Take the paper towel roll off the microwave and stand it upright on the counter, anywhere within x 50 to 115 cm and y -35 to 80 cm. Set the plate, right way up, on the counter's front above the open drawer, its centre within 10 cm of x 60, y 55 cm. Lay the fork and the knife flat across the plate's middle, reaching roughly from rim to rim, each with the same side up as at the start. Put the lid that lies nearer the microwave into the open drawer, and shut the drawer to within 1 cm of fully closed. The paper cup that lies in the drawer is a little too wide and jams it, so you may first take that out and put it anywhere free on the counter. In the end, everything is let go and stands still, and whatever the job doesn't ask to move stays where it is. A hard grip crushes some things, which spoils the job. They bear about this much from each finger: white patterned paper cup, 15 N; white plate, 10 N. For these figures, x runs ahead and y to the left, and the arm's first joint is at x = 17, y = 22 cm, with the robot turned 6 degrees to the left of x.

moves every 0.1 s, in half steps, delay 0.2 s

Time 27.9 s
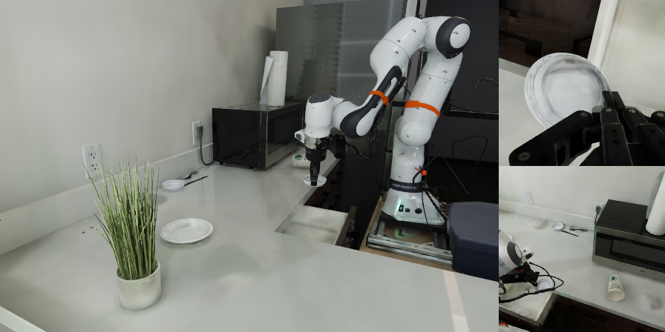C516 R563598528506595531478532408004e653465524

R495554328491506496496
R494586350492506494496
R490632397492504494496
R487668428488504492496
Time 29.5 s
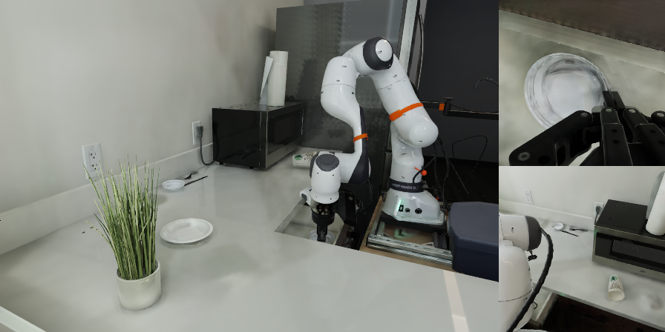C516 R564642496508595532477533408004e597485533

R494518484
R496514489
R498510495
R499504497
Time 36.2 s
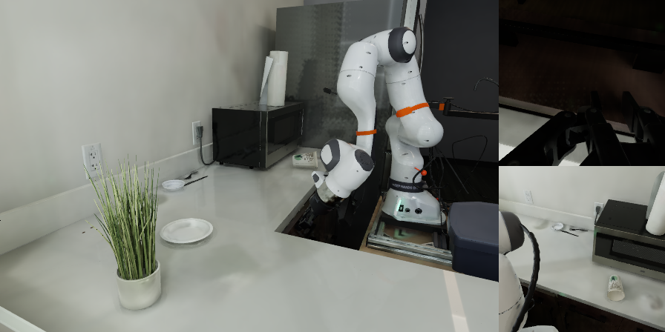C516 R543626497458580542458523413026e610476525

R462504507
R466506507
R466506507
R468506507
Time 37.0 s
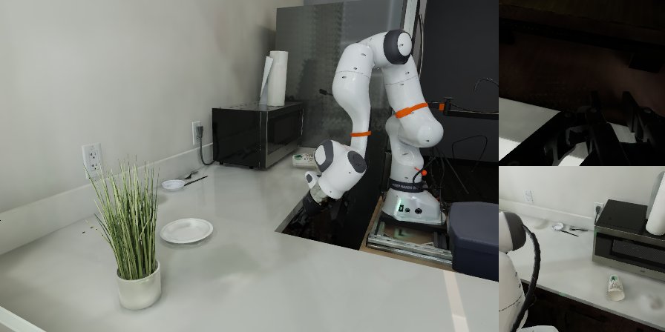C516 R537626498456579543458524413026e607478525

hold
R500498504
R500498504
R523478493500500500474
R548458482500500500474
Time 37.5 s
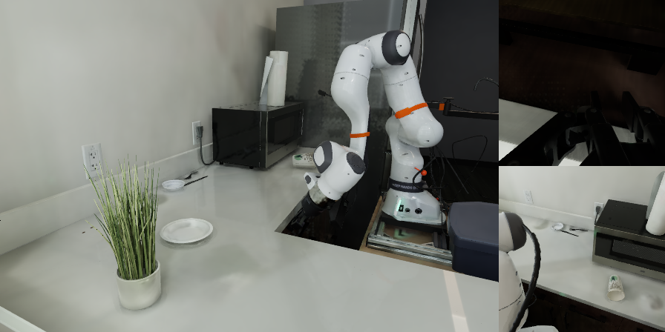C516 R537627498456579543458525413026e606478525

R555412477496502500477
R565372479489502499487
R542348484485504500500
R518340490478504501500
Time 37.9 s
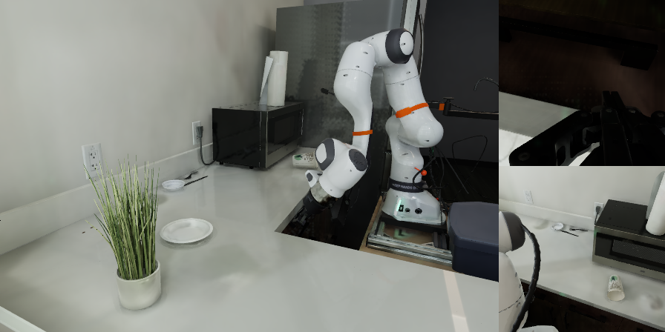C516 R538622495457579543458524412002e611476525

R469376481473504501500
R428420465471504500500
R394466447470504497500
R368496429468504494500
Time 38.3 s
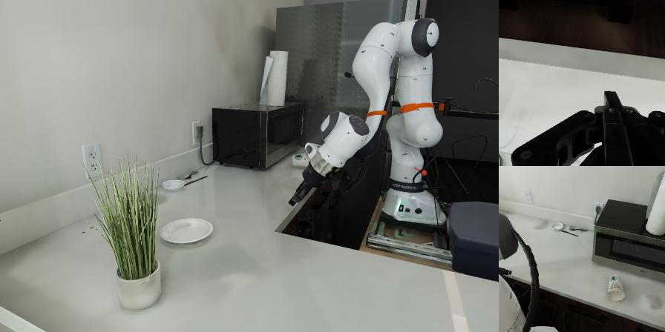C516 R533600491455581537457516411000e627468526

R352516415467504491500
R342524404465504491500
R337526399465504491500
R335524394464504492500
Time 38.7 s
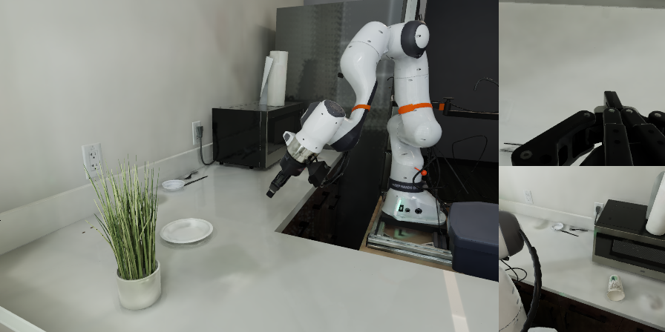C516 R513593485453584529456506410000e619471528

R333520393464504492500
R332518392464504492500
R341516395466504493500
R353516398470504493500
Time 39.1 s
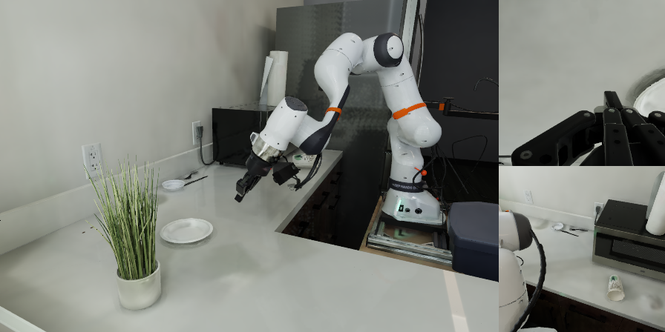C516 R487593475455587518455495411000e601483528

R386516408475502493500
R413514416479502493500
R452512432484502493500
R481510445487502494500
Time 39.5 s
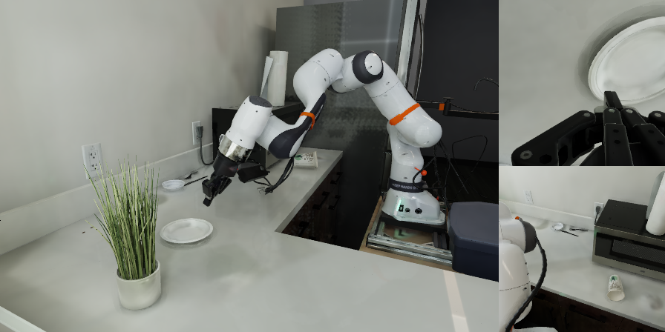C516 R465593467455589508454485413000e587497526

R501508454490502493500
R514504460492502494500
R519502463493502492500
R521502463493502492500
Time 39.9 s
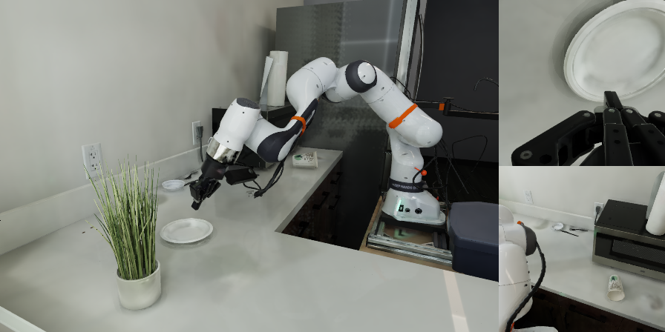C516 R458594464454589506454482413000e583503524

R518502471494500493500
R513504482
R505504494
R501504503
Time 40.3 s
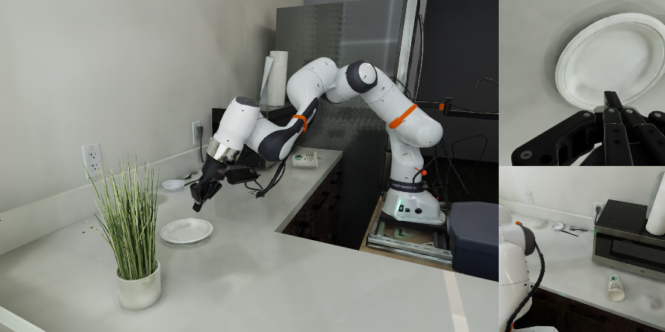C516 R460594459457590503453481414000e583504523

R498502504
R498500504
R498498504
R498498504
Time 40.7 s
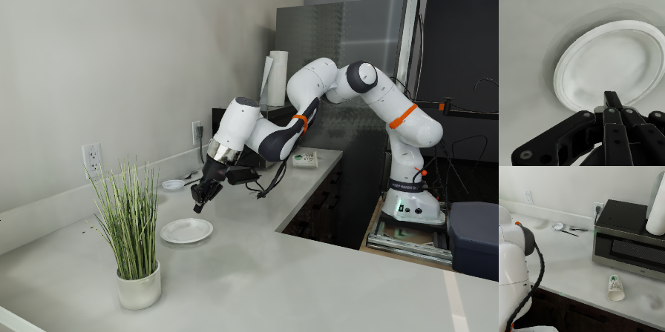C516 R461594459458591503453481414000e583504523

R500500504
hold
hold
hold
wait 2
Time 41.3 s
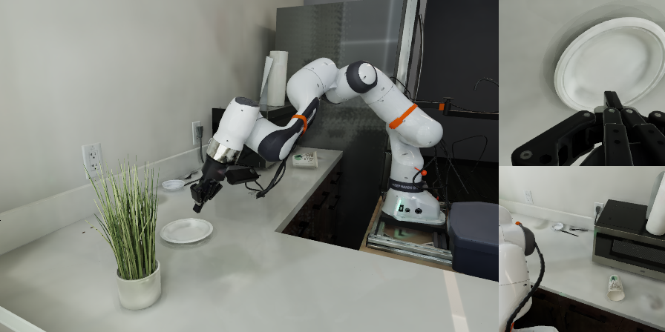C516 R461594459458591503453481414000e583504523

R494528499
R487556499
R481576498
R471584496
R476566500
R481546507499498506500
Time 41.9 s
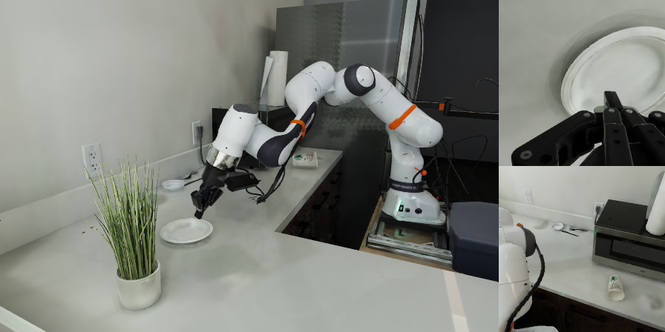C516 R461601460460592504452482414000e581507523

R497520521499498506500
R510500531
R526490540501498503500
R539490553
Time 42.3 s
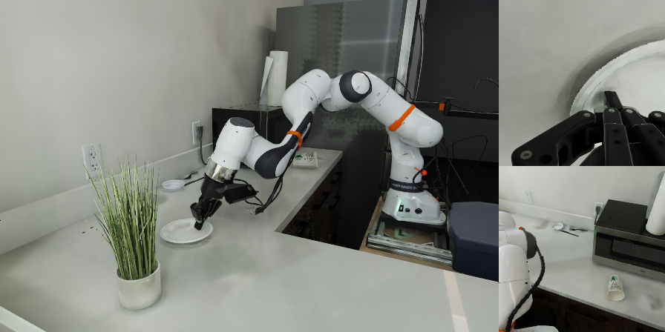C516 R460610462461592503451482415000e579511523

R556488565503498499500
R567488570502498496500
R576486574501498494500
R583486578499496493500
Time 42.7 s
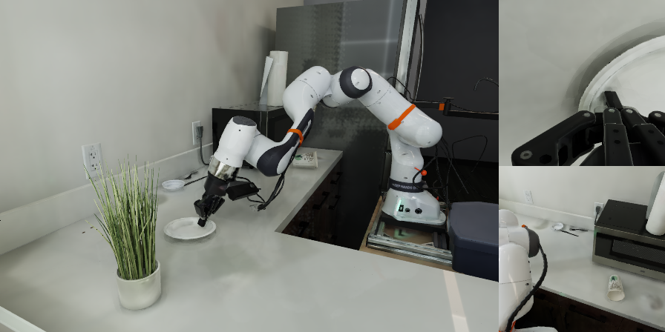C516 R463610469462592503451483415000e581507526

R588488577498496490500
R590488576498496490500
R590488576499498488500
R591488575498498490500
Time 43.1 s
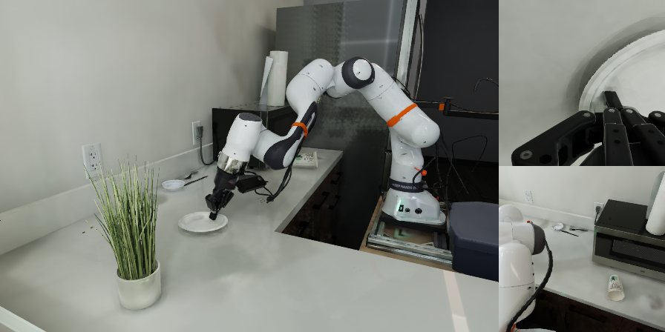C516 R471610480466594503450485414000e585499533

R589488574498498490500
R588488573498498490500
R588488573498498490500
R588490573498498490500
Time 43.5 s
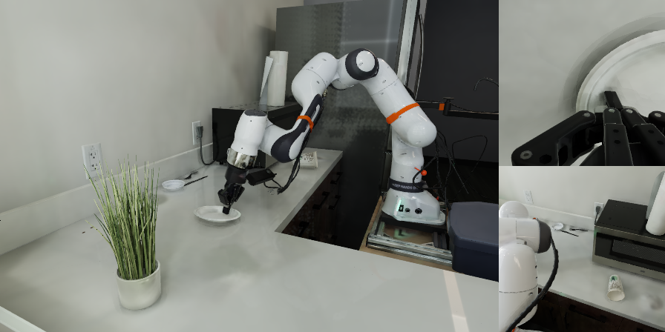C516 R481610491473596503450488414000e590492539

R586488572498498490500
R583488573498498490500
R583486573500498491500
R580486574499498493500
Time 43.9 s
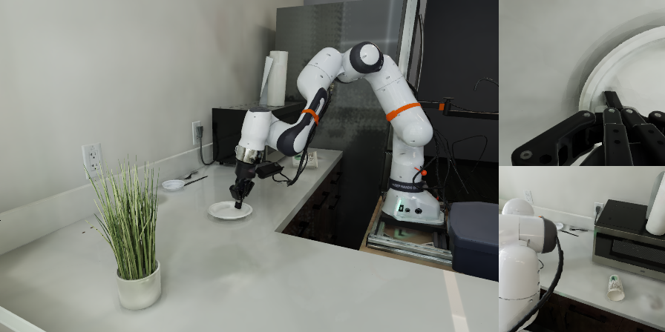C516 R491610502480598502449491414000e596486544

R580488574500498491500
R580488574500498491500
R580488574502498492500
R580488574502500492500
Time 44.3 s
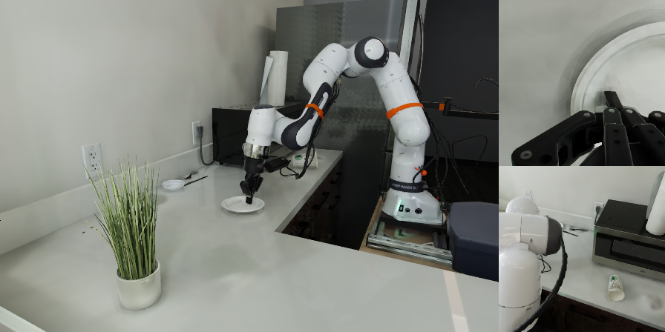C516 R502610515488599500449494414000e603481548

R580486574502500492500
R580486576502500490500
R580486576502498490500
R581488579505498489500
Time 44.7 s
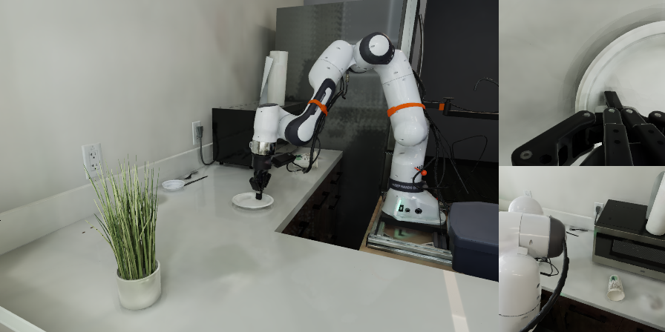C516 R510610524492600499449495414000e608478550

R574488569504500491500
R568488562504500491500
R550486540505500494500
R533486524
